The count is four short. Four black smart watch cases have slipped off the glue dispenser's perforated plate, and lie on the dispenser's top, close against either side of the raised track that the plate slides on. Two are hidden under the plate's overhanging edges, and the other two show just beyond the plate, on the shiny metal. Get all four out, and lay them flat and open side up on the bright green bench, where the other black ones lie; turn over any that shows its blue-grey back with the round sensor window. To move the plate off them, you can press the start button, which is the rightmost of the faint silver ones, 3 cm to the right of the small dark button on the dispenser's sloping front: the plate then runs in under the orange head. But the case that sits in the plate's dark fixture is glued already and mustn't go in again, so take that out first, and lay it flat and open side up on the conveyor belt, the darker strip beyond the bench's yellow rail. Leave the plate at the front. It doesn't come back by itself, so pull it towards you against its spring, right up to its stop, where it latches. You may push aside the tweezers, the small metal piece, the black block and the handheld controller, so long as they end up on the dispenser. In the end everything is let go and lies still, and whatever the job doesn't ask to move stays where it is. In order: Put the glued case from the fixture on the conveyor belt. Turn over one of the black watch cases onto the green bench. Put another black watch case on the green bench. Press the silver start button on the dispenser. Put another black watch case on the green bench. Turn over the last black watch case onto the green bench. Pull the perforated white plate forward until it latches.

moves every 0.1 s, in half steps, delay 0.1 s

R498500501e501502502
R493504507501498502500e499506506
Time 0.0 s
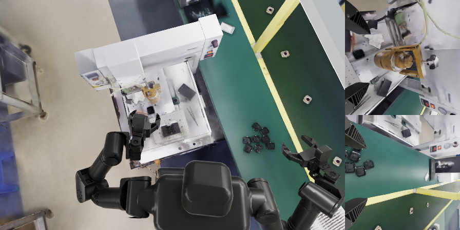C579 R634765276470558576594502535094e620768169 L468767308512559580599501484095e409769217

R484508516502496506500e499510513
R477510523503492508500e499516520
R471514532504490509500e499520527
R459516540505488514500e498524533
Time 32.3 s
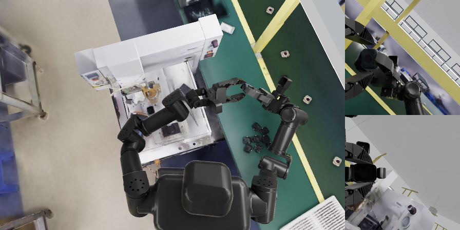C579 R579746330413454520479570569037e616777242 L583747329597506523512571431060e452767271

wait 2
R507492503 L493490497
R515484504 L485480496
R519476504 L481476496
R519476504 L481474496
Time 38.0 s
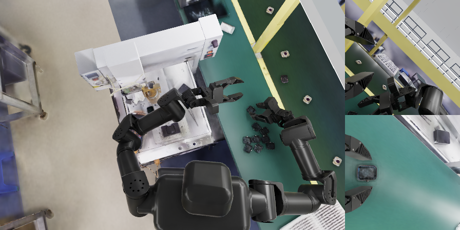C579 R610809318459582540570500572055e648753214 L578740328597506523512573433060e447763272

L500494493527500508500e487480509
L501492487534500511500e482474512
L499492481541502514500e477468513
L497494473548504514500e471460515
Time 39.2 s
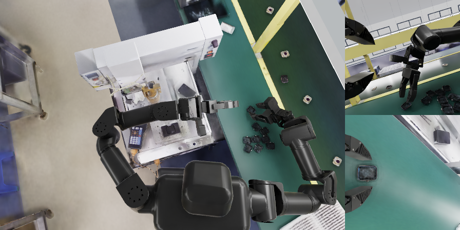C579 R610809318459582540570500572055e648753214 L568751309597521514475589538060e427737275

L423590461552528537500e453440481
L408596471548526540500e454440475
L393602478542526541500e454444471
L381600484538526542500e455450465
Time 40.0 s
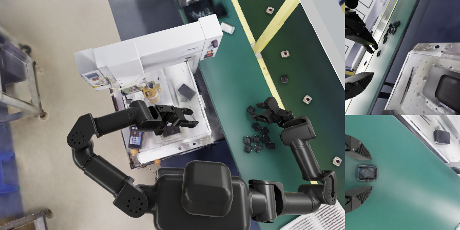C579 R610809318459582540570500572055e648753214 L521791302572569507463530588060e409717262

L361560505517512539500e468476456
L367550507515508536500e471482457
L377544503512508533500e474488457
L387534504510506529500e476490461
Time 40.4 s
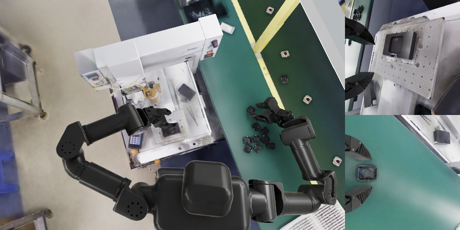C579 R610809318459582540570500572055e648753214 L493802303552585511465510593060e403713254

L400526502508504526500e480494463
L415520502507502522500e483496468
L428516500505500518500e487498473
L442512500505500514500e490498478
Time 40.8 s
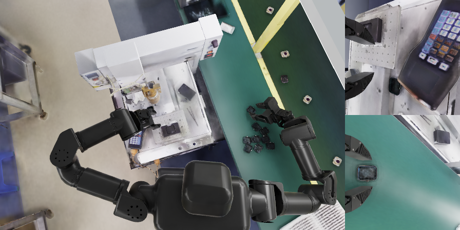C579 R610809318459582540570500572055e648753214 L474807304538592515465499594060e400712248

L461506500504500509500e492500484
L477504498e496500491
L493502500e499500498
hold
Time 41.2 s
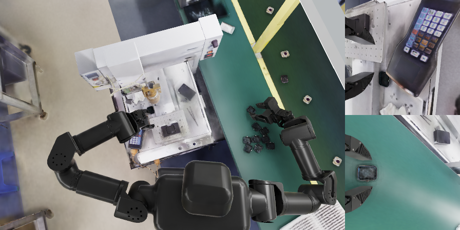C579 R610809318459582540570500572055e648753214 L468808304534593516465496594060e398712245

hold
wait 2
L496502512501502502495
L494504523501502502495
L493506529
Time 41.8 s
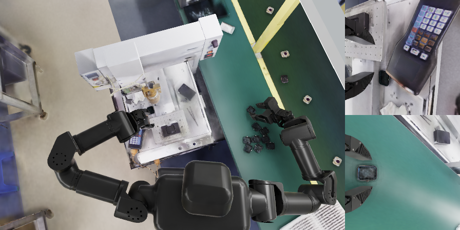C579 R610809318459582540570500572055e648753214 L468809306533593516466495594057e399711246

L492508527
L492508527
L493506529
L493506529
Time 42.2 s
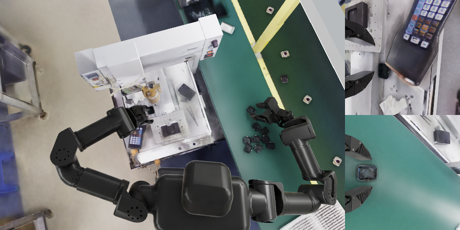C579 R610809318459582540570500572055e648753214 L467810312533593516466496594056e401711249

L493504519
L496512515
L501518519
L499522520
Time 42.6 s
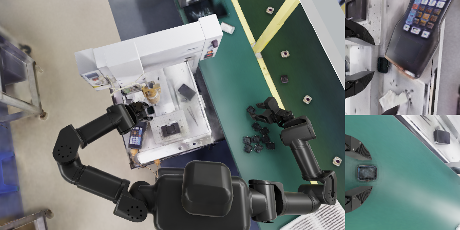C579 R610809318459582540570500572055e648753214 L466812316534593516466496594056e402711252

L499522520
L498516516
L501518512
L502524511
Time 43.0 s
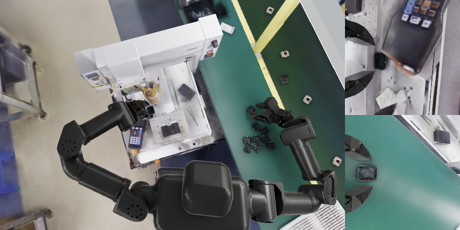C579 R610809318459582540570500572055e648753214 L466816319533593517466495594056e404712256

L502528511
L502528511
L502526511
L502528506
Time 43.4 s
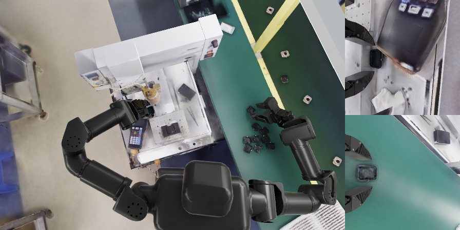C579 R610809318459582540570500572055e648753214 L467821321533593516466496594056e406713259

L501530504
L501524502
L500512500500502500460
L498508497499502503460
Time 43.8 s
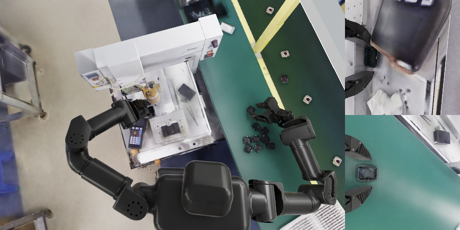C579 R610809318459582540570500572055e648753214 L467824322534593517466495594047e408715260

L500500500500500500460
L500500500500500500460
L499502498500500500460
L499502498500500500460
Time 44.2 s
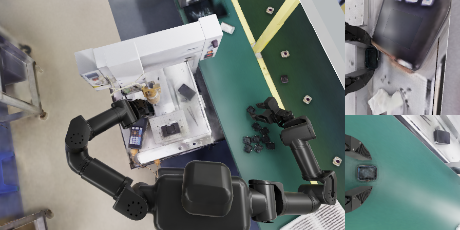C579 R610809318459582540570500572055e648753214 L467824322534593517467495594046e407714260

hold
L498492497
L494482494
L495472496
L498470497
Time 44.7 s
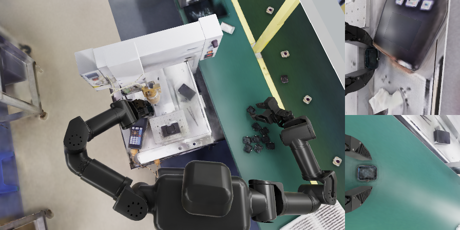C579 R610809318459582540570500572055e648753214 L466821321534593517467495594046e406714258

L499470496
L499472491
L498472487
L499474484
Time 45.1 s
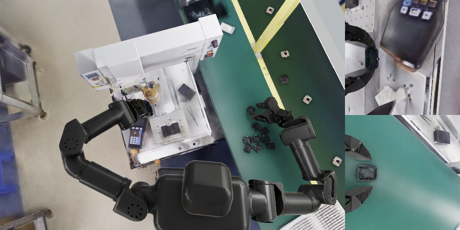C579 R610809318459582540570500572055e648753214 L466815320533593517467495594046e404712255

L500478486
L502482482
L503482476
L507482474
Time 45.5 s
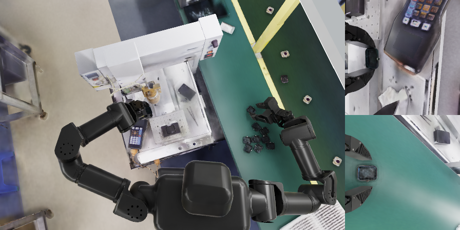C579 R610809318459582540570500572055e648753214 L466812316534593517467495594046e402711252

L508482476
L505486479
L509486482502500503490
L515488480503500505490
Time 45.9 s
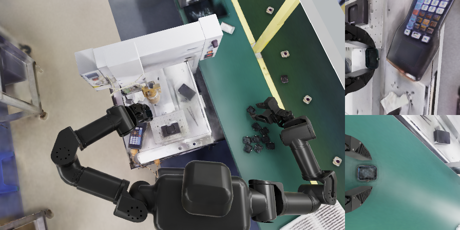C579 R610809318459582540570500572055e648753214 L467809312532593518466494594046e401710249

L522486478503502505490
L520488479504502507490
L518488483506502506490
L517488482505502504490
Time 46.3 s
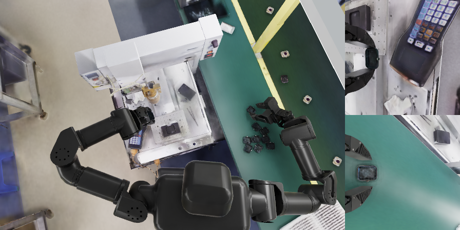C579 R610809318459582540570500572055e648753214 L470807308529594521467490594046e401709250

L513490484
L514492488502502503490
L514494493503500505490
L516494492
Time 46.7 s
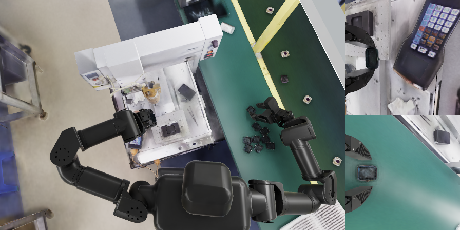C579 R610809318459582540570500572055e648753214 L473805306526594523467486593046e402708251

L513496491501502504490
L512498492
L513498494502502503490
L510498493
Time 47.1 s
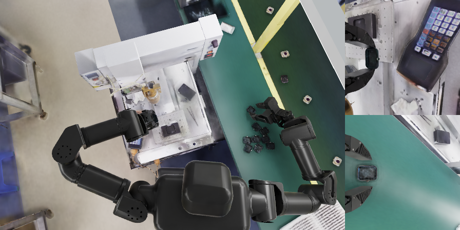C579 R610809318459582540570500572055e648753214 L475805305524594524467485593046e404706253

L509498492501502502490
L508498494502500503490
L508498494
L508498494
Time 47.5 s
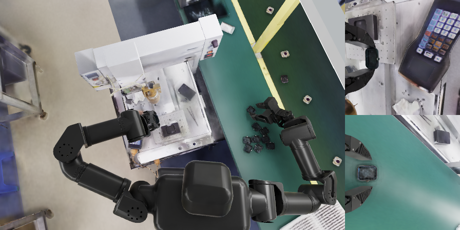C579 R610809318459582540570500572055e648753214 L477804304523594525467483593046e405706255

L506498494499502503490
L506498494
L507498496
L507498496501500502490
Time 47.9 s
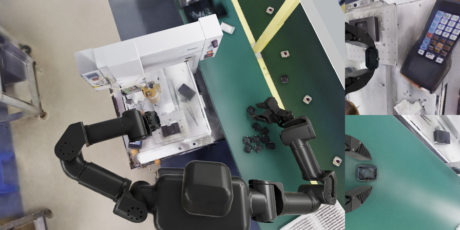C579 R610809318459582540570500572055e648753214 L478804303522594525468483593046e406705256

L507498496
L508498494502502503490
L507498496
L507498493
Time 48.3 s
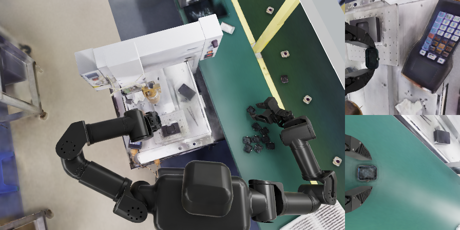C579 R610809318459582540570500572055e648753214 L479803303521594527468481593046e407704257

L504500495
L502500496
hold
hold
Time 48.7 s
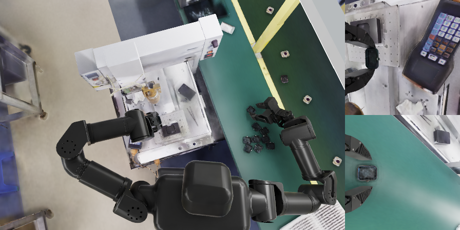C579 R610809318459582540570500572055e648753214 L479803302521594526469481593046e409704259

hold
L508500504e509498510
L527502525501504502490e526500531
L557506553504510499490e545508556
L597510569504514495490e566520573
L641514569502518489490e586534584
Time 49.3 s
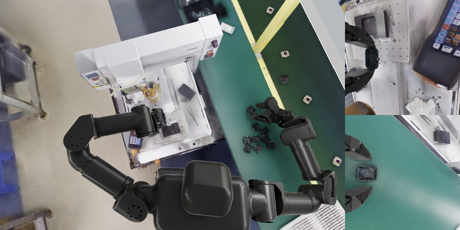C579 R610809318459582540570500572055e648753214 L491804311523594527475479595046e418707268

L683516557501520480490e604554586
L718516534497520473490e616572579
L741510506490518468490e626586565
L743502481487514463490e625594546
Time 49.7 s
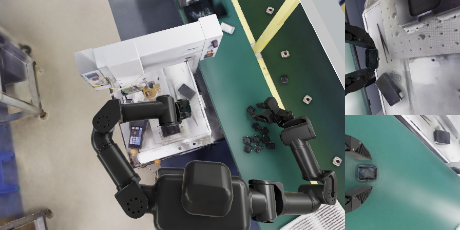C579 R610809318459582540570500572055e648753214 L534807319542588520486484598046e439719283

L724494464483510463490e613592525
L688488457480506467490e599580511
L641484463484502472490e575562500
L581490477489500483490e544538497
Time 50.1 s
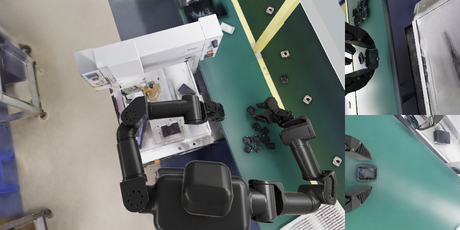C579 R610809318459582540570500572055e648753214 L573804310563577508490498599046e458733287

L530498492496500493490e518516498
L505500504
L501500504
hold
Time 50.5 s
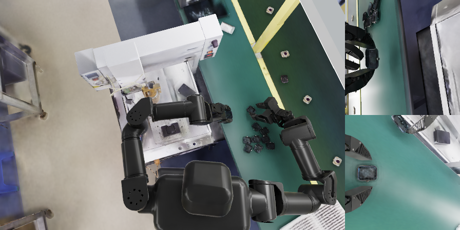C579 R610809318459582540570500572055e648753214 L577804309565576506490501599046e462737287

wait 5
L504512499
L508522502
L509528499
L509526499
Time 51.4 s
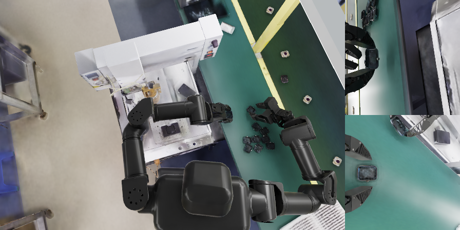C579 R610809318459582540570500572055e648753214 L578807310565576506490500599046e464738287

L509524499
L507522500
L504520499
L503514498
